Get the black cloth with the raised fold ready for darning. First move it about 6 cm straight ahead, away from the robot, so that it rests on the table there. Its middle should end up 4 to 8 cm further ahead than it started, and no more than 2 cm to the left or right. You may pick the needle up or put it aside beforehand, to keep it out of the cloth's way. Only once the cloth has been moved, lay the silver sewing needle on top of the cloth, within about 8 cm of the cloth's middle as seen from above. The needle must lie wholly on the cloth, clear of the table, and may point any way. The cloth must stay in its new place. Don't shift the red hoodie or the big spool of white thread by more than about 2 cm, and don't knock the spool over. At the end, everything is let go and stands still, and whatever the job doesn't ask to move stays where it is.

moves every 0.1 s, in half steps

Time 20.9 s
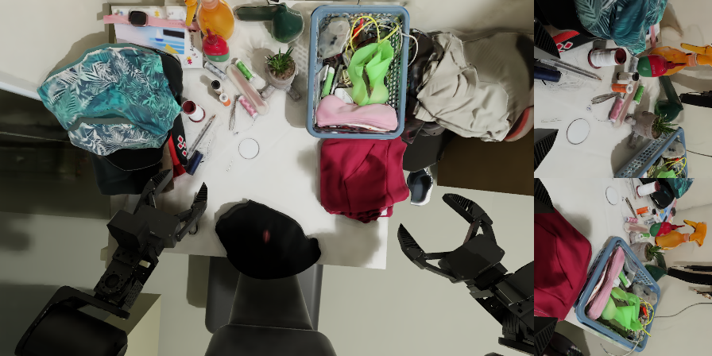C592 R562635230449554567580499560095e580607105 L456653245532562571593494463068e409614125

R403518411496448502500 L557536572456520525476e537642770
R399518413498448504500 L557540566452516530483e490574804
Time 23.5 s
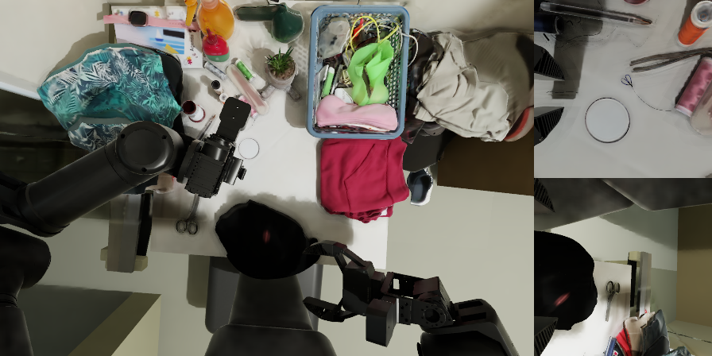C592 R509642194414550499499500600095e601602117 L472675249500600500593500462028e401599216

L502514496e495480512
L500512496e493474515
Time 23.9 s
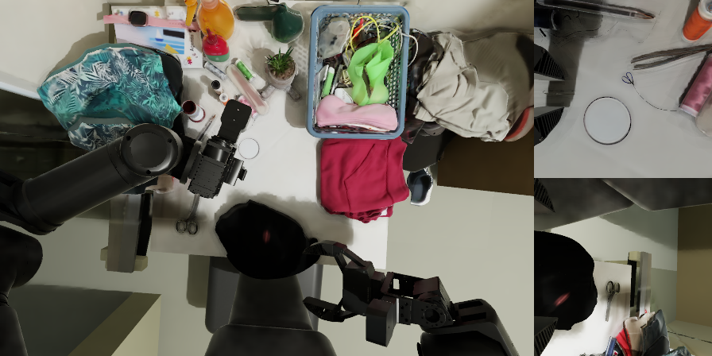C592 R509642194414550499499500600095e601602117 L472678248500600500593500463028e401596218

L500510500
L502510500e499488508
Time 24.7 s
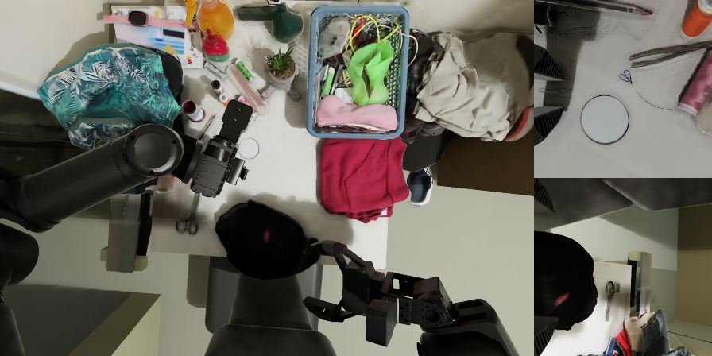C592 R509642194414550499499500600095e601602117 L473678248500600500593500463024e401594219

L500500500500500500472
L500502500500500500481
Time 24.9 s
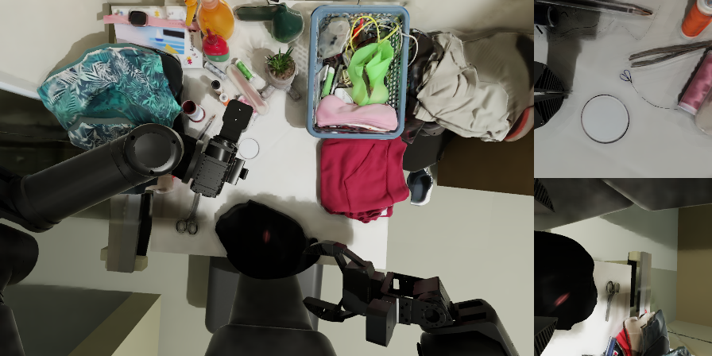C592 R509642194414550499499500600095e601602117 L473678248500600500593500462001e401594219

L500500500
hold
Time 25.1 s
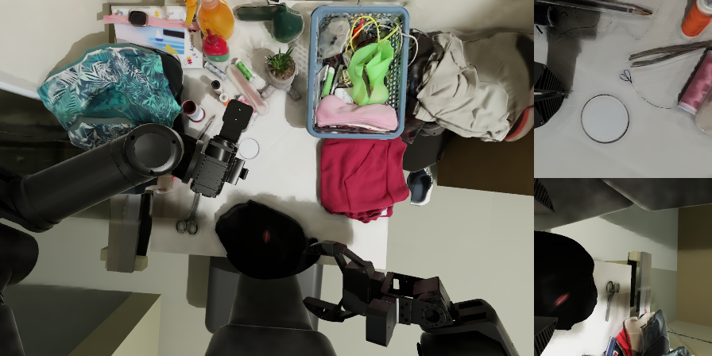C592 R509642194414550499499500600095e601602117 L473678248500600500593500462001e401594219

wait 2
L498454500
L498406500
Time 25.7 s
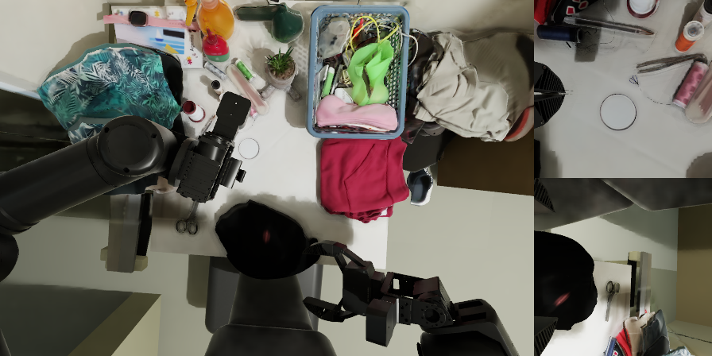C592 R509642194414550499499500600095e601602117 L472660247499600498593500463001e398587221

L503432508e487454513
L503478508e495472508
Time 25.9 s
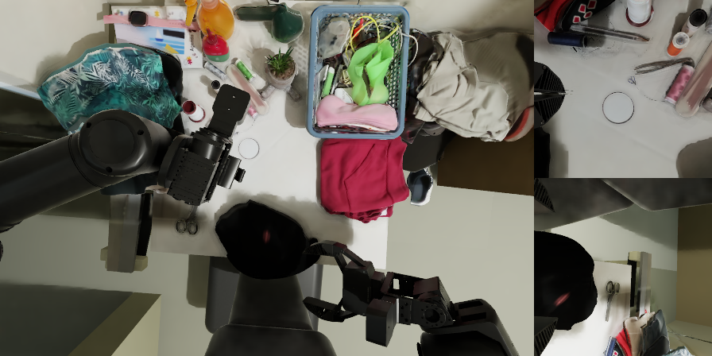C592 R509642194414550499499500600095e601602117 L473655248500600500593500463001e397584222

hold
hold
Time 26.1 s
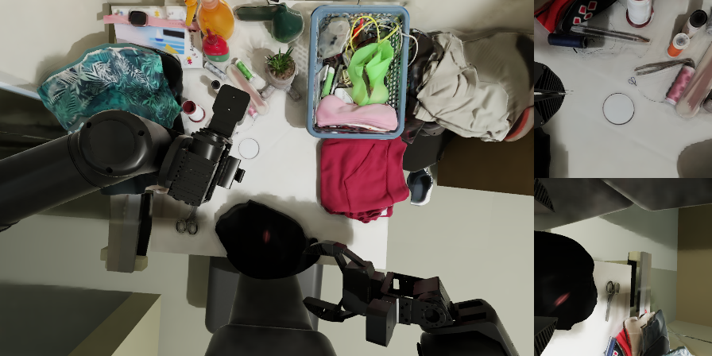C592 R509642194414550499499500600095e601602118 L472655248500600500593500462001e397583222

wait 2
R484516501
R468530502
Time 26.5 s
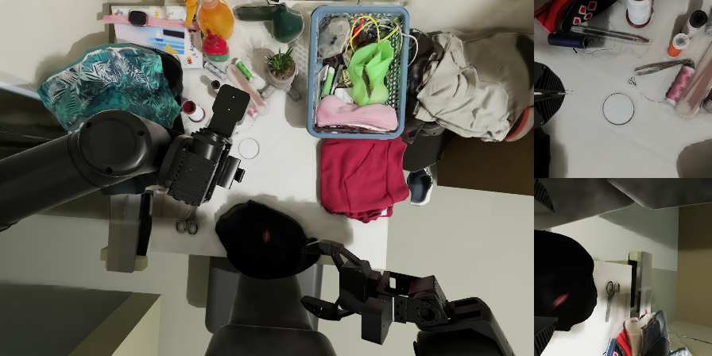C592 R507644194414550499499500600095e600604118 L472655248500600500593500462001e397583222

R454540503 L500500500502502500499
R446540502 L500500500502504500499e499466512
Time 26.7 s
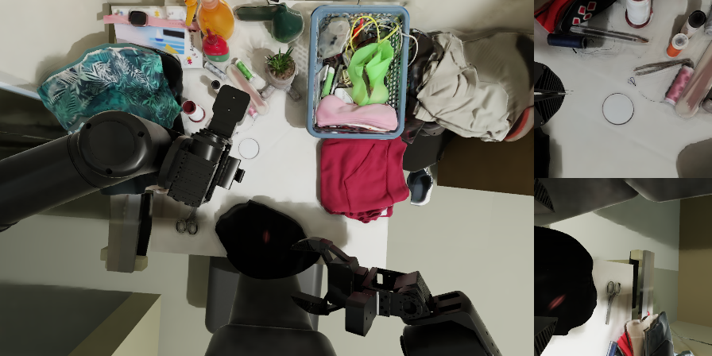C592 R502649194414551499499500600095e598607120 L473655248501600500592499462001e397582222

R456530499500500502482 L500500500500506500499e499458516
R468520500500500502482 L494498506502508502499
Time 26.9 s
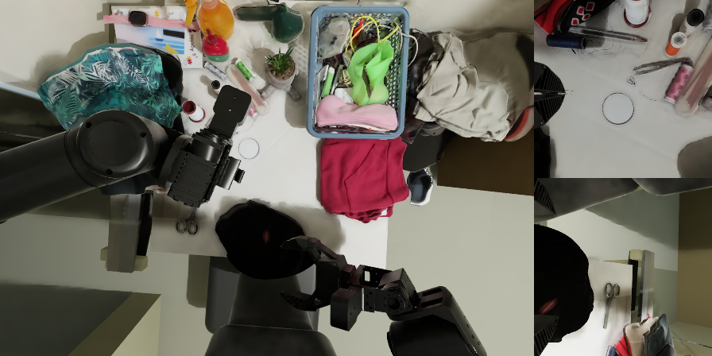C592 R498651194413550499499500600088e596610122 L472655248500600501592500460001e397578224

R482512501500500500465 L500500500500508500499
R488506501500500500473 L502502498500508500499
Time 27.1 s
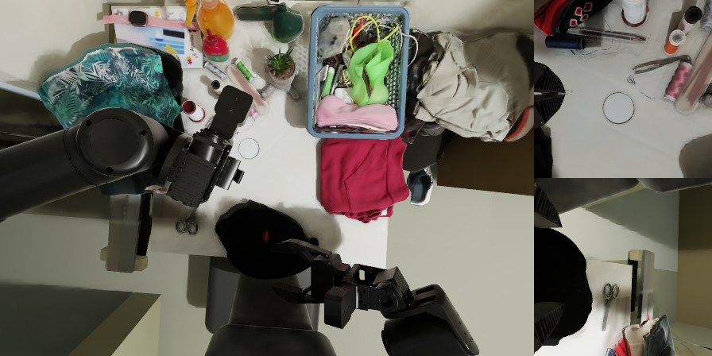C592 R496652194413550498498500600068e595611122 L472654248500600501591500458001e397577224

R497504512500502500480 L502502498500510498499e505468514
R502502522500502500491 L502502498500512498499e505462516
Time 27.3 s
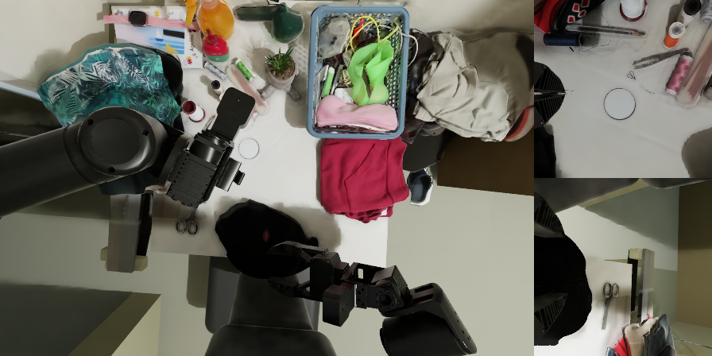C592 R496652195413550499499500600056e595612123 L473655248501600500589499454001e398575225

R505500538 L496498504500512502499
R506500550 L498500500500512500499
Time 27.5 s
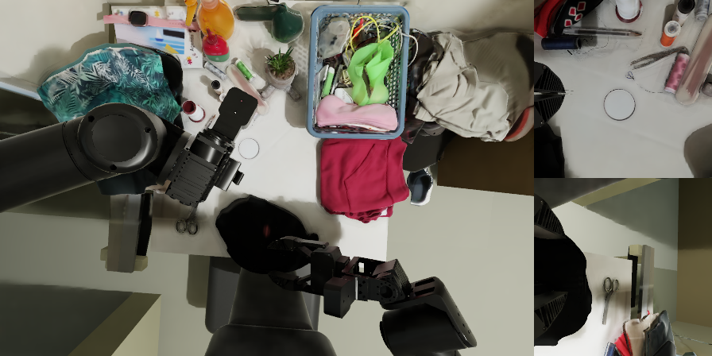C592 R496652199413550499499501600054e594614126 L472654248500600500587500451001e398573226

R504500554 L500502500500510500499
R504498552 L500502498500512500499
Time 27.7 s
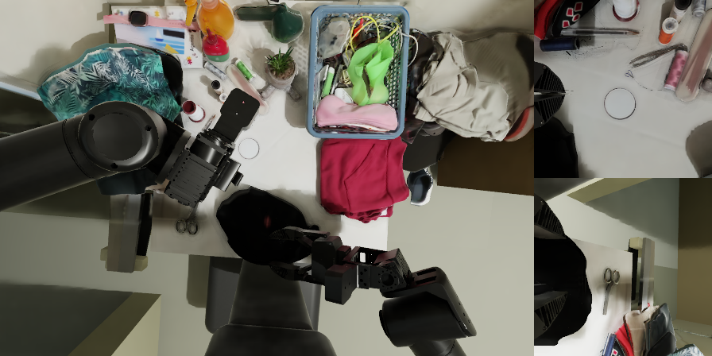C592 R497652204413550499499500600054e593617130 L472655248500600501585500447001e399573227

R503498542 L500502498500512500499e509478509
R502500534 L500502498498512500499e509476509
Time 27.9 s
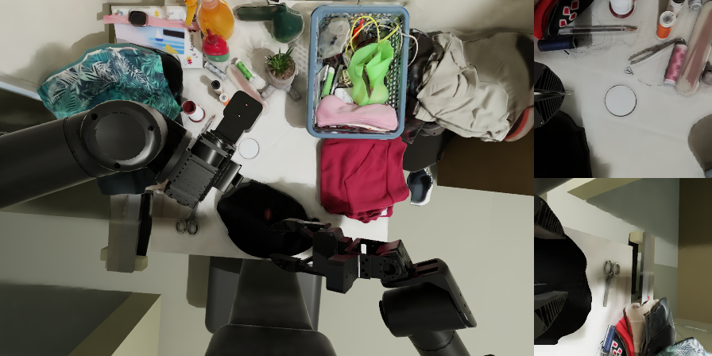C592 R497652208413550499499500600054e592618133 L473655248501600500583500444001e400572227

R503500518500500500521 L498500502500512500499
R504498506500500500521 L498500500500510500499
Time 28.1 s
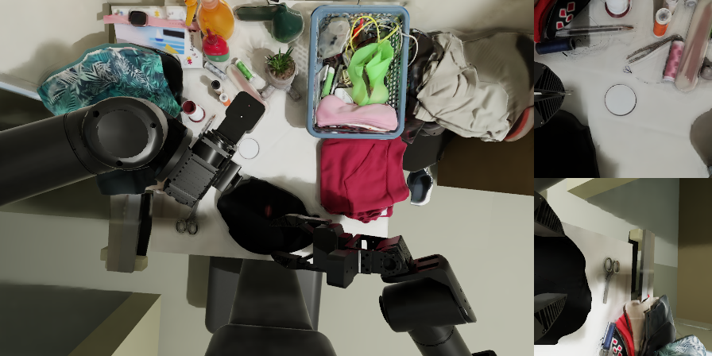C592 R497652209413550499499500600063e592619134 L472655248500600500580500441001e400571228

R518486501500500500536 L507500487500508500499
R530476502502500500526 L516502477500508500499
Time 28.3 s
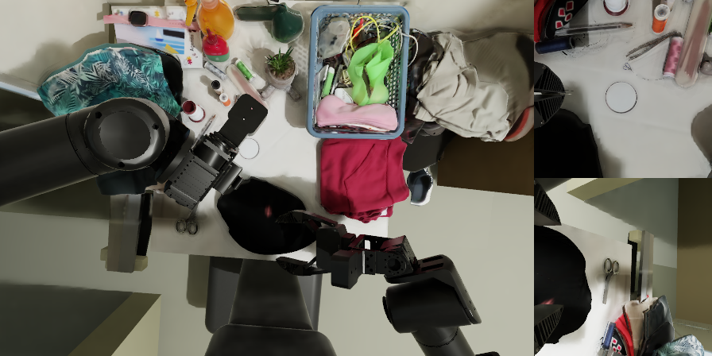C592 R499650209413550498498500600083e593618134 L474654247500600501579500439001e401571228

R558458504502502498517 L531504452500510500499
R580444502500502500507 L541508431498508500499
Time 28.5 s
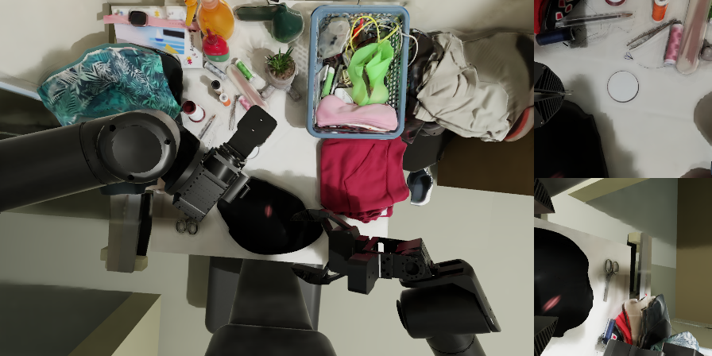C592 R506645209413549498498501600094e596615132 L477655243500600501577501437001e402572229

R593438505 L548512420496508500499
R597438505 L547516422498506500499
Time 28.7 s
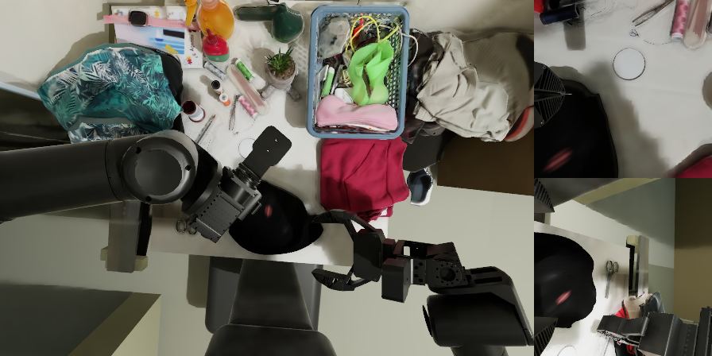C592 R515638209413549498498501600095e599612129 L482655235500600501576501435001e405573230

R577454505 L534514439e523496514
R555470506 L521512456e519484513
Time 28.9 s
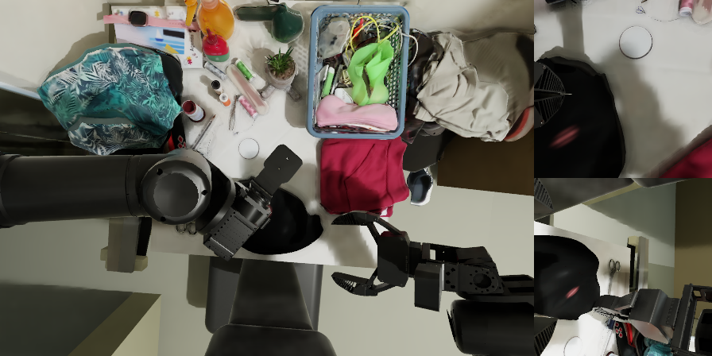C592 R522634209413549499499501600095e601609128 L486657230500600500576500435001e407574231

R526486502 L507506483
R510496501 L501504492
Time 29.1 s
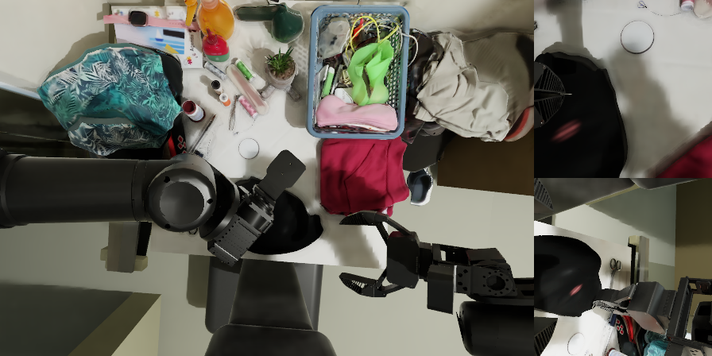C592 R524633210413550499499500600095e601609127 L486657228500600500576500434001e408573232

hold
hold
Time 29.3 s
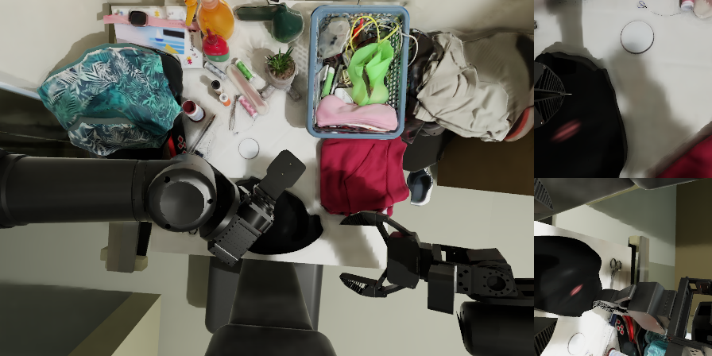C592 R524633210413550499499500600095e601608127 L486657228500600500576500434001e408573232

hold
hold
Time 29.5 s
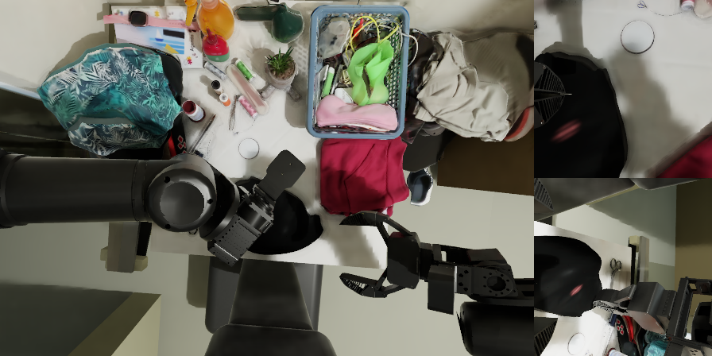C592 R524633210413550499499500600095e601608127 L486657228500600500575500434001e408573232

hold
hold
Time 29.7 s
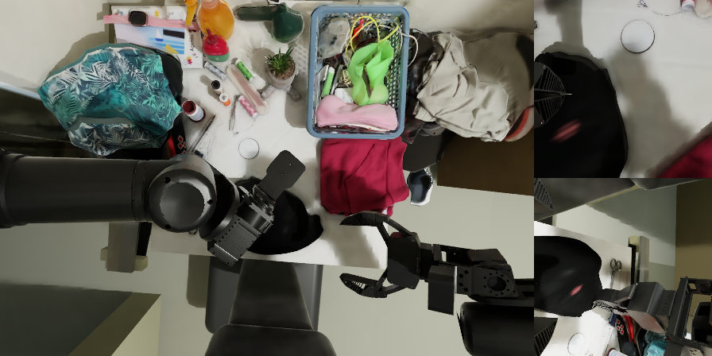C592 R524633210413550499499500600095e601608127 L486657228500600500575500434001e408573232

hold
hold
L500508498
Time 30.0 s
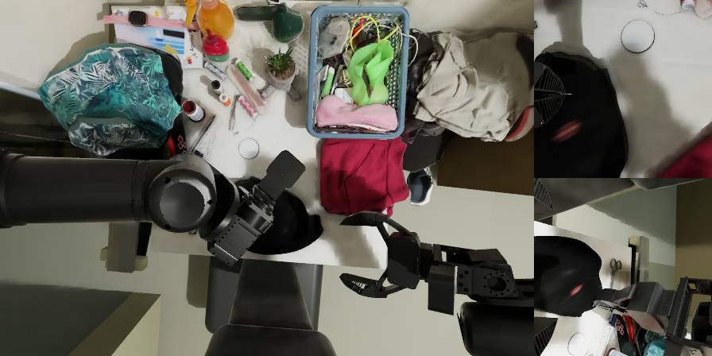C592 R524633210413550499499500600095e601608127 L486658228500600501575500434001e408573232

L498516498
L498520496
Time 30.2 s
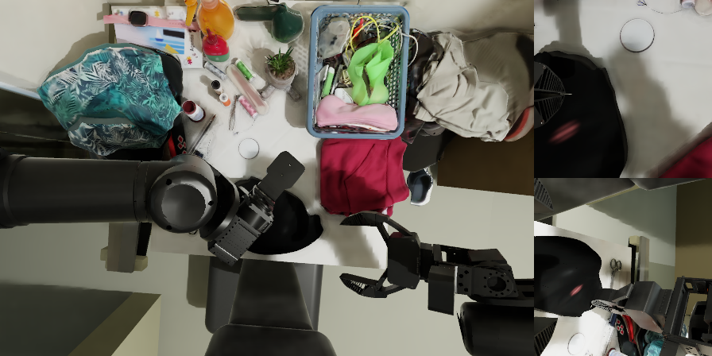C592 R524633210413550499499500600095e601608127 L486659228501600501575500434001e408573232

L498518496
L498514496e506490506
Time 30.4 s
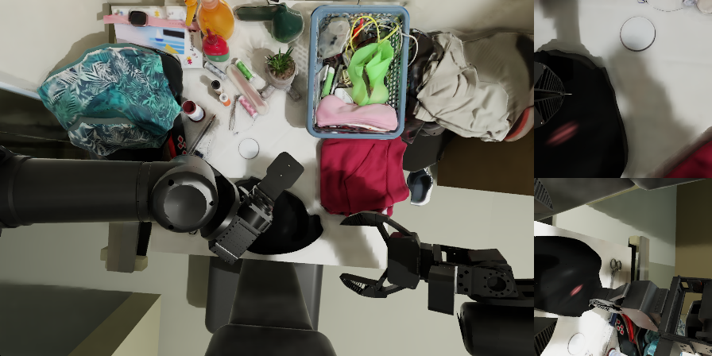C592 R524633210413550499499500600095e601608127 L486661227501600500575500434001e408574232

L500512498e506486506
L498504502500502500514
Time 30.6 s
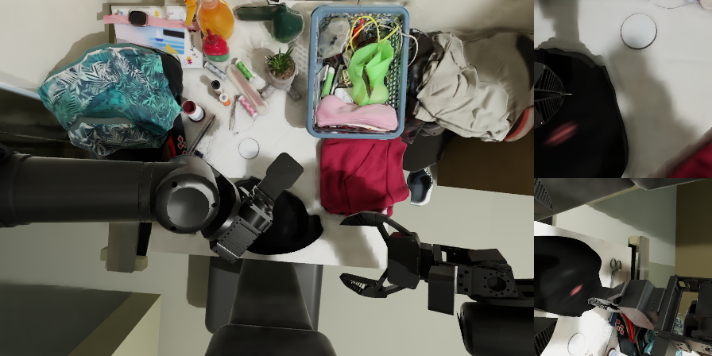C592 R524633210413550499499500600095e601608127 L486662227501600500575500434002e409572232

L498500500500502500508
L498496502500500500506
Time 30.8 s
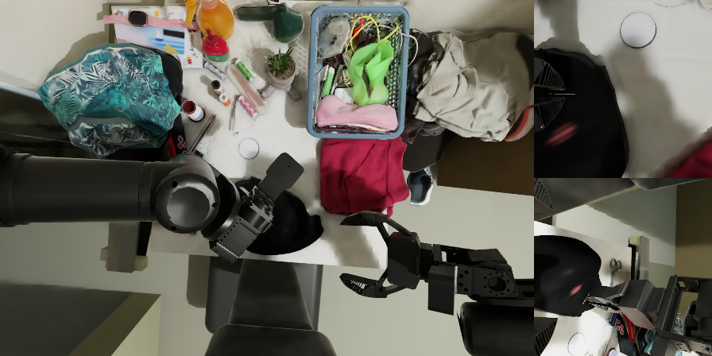C592 R524633210413550499499500600095e601608127 L486662227501600500575499434008e409572232

L498494502
L496474502500500502506
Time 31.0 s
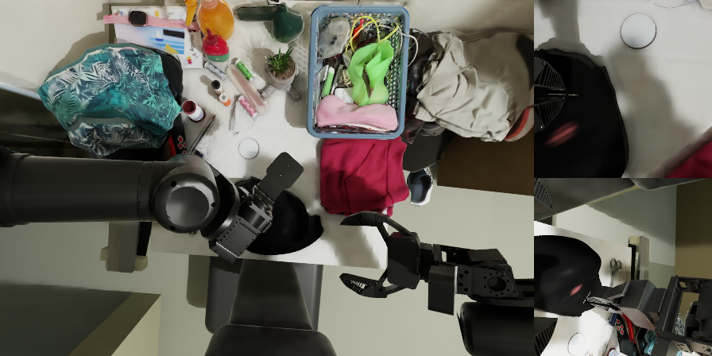C592 R524633210413550499499500600095e601608127 L486661227500600500575499434009e409571232

L496454502500500502506e496464504
L495438510502500500524
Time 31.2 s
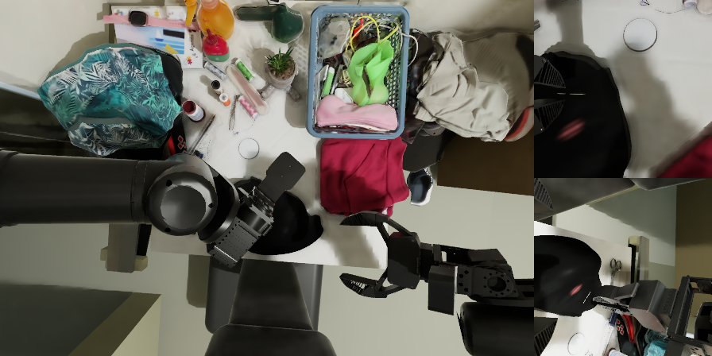C592 R524633210413550499499500600095e601608127 L486655227500600499575500434015e408568233

L487430517502500500521
L485442521502500500540
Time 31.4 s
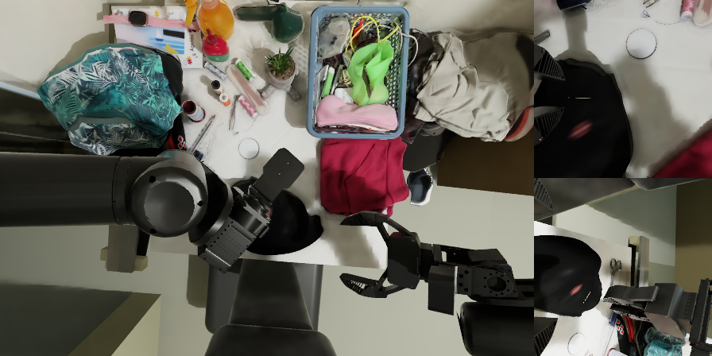C592 R524633210413550499499500600095e601608127 L484649229500600499575500434033e406564232

L486458523502500498532
L489480513502500500521
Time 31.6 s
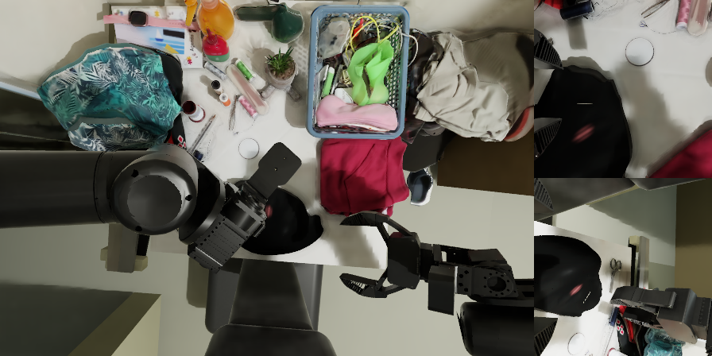C592 R524633210413550499499500600095e601608127 L483645230500600500575500434055e405561232

L496492506502500500508e500482500
Le502486502
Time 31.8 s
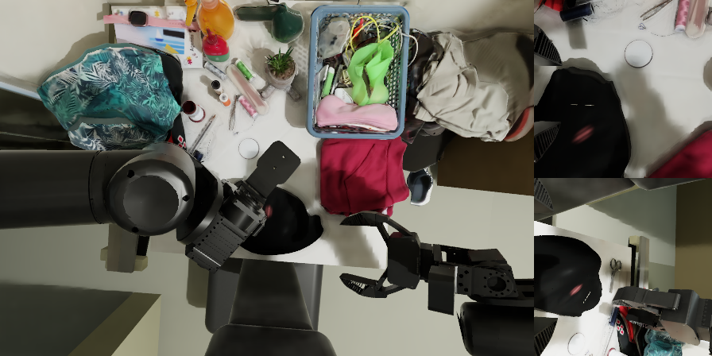C592 R524633210413550499499500600095e601608127 L483645231500600500575500434059e405560232

hold
hold
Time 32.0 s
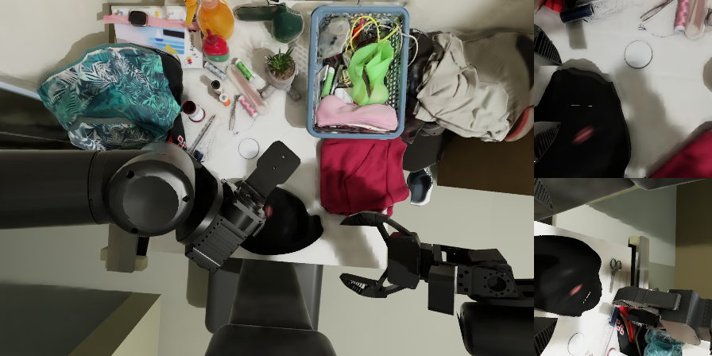C592 R524633210413550499499500600095e601608127 L483645231500600500575500434059e405559232

hold
hold
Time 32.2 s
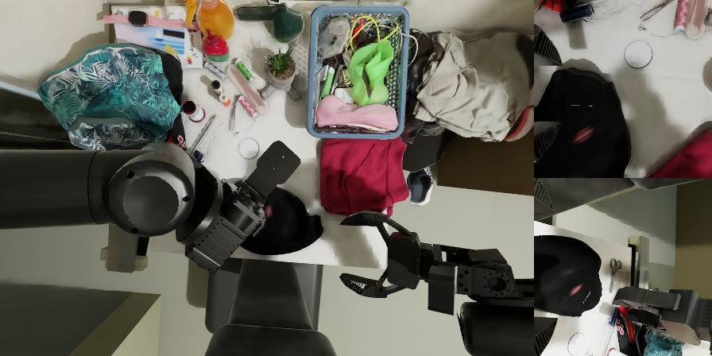C592 R524633210413550499499500600095e601608127 L483645231500600500575500434059e405559232

hold
hold
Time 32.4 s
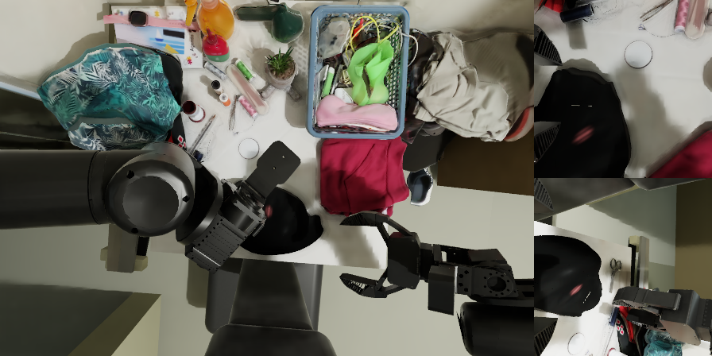C592 R524633210413550499499500600095e601608127 L483645231500600500575500434059e405559232

hold
hold
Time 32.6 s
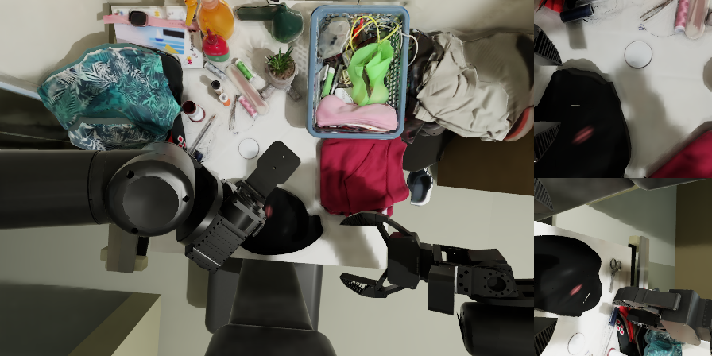C592 R524633210413550499499500600095e601608127 L483645231500600500575500434059e405559232

hold
hold
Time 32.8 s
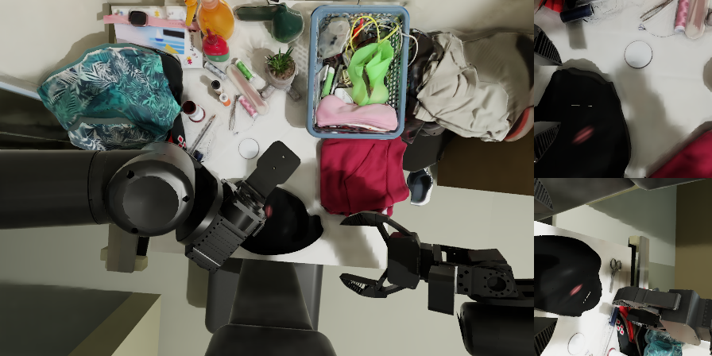C592 R524633210413550499499500600095e601608127 L483645231500600500575500434059e405559232

hold
hold
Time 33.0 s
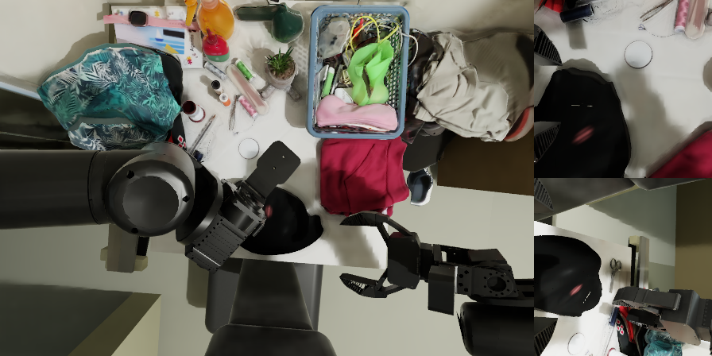C592 R524633210413550499499500600095e601608127 L483645231500600501575500434059e405559232

done
